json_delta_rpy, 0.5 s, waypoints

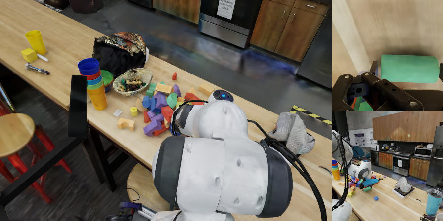R 414 114 14, 9 15 -98, -87 49 -1, 88. Camera -195 1 877, 62 28 -74, 42 -91 1

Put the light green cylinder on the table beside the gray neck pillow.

{"arm": {"position": {"x": 0.1, "y": 0.2, "z": 2.5}, "rotation": {"roll": 0.1, "pitch": 0.1, "yaw": 0.0}}}
